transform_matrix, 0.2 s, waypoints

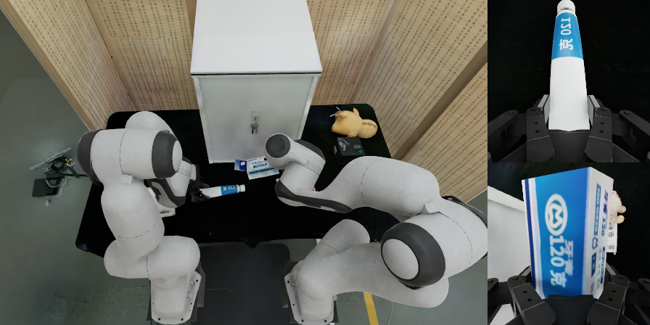R 382 -146 223, 37 -16 -91, -92 -18 -34, 69. L 353 164 26, 7 -56 -83, -99 -13 0, 45. Camera -194 2 1182, 52 0 -86, 1 -100 1
right matrix: 0.110 -0.921 0.373 0.382 -0.970 -0.182 -0.163 -0.146 0.218 -0.343 -0.913 0.223; gripper: 0.069
left matrix: 0.103 -0.992 0.073 0.353 -0.820 -0.126 -0.558 0.164 0.563 -0.002 -0.827 0.026; gripper: 0.045

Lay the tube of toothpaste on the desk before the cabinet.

right matrix: 0.107 -0.922 0.371 0.383 -0.970 -0.179 -0.165 -0.146 0.219 -0.342 -0.914 0.222
left matrix: 0.103 -0.992 0.072 0.353 -0.820 -0.125 -0.558 0.164 0.562 -0.002 -0.827 0.026; gripper: 0.030
